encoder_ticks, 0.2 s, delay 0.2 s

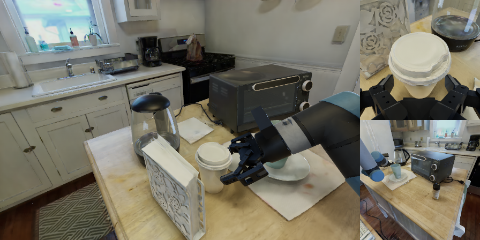R joints -194 -61 141 -208 -47 -42, 521 182 73, 60 55 -58, 68 -73 0, 85. Camera 310 470 400, 71 -53 -47, -63 -78 -6
-159,1353,3655,-314,1514,1573,85

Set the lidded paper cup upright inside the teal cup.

-149,1454,3623,-461,1547,1634,79
